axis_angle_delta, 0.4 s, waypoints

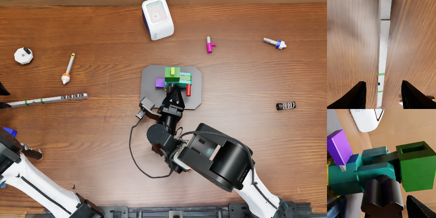R 372 2 69, 97 -24 -5, 1 -19 98, 61. L 359 533 75, 18 -23 -96, 98 16 15, 37. Camera 49 44 896, 31 -1 -95, -2 -100 0

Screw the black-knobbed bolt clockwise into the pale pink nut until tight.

right position: 0.1 0.8 0.6; rotation: 0.69 -0.63 0.35 1.3; gripper: 6.2
left position: 0.0 0.0 0.0; rotation: 0.11 0.41 -0.91 0.8; gripper: 3.6
